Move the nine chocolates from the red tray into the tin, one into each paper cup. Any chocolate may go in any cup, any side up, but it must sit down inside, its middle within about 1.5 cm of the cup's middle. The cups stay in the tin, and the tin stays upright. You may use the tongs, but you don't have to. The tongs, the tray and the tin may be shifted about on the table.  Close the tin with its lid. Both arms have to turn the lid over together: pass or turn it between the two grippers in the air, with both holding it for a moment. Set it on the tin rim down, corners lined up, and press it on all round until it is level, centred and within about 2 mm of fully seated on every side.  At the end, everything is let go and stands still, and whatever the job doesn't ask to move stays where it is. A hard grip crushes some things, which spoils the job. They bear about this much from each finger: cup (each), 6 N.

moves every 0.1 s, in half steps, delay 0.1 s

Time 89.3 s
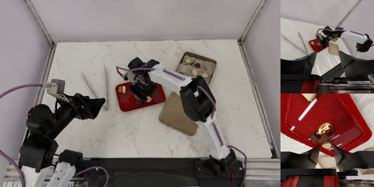C560 R505735375483598511558501581050 L458662338551513585577450461087

R501516498497500496500
R501514498
R501512498
R500506500
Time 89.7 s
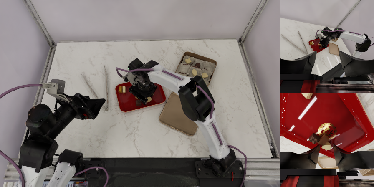C560 R505737375484598510558501581050 L458662338551513585577450461087

hold
hold
R500500500500500500467
R500500500500500500467
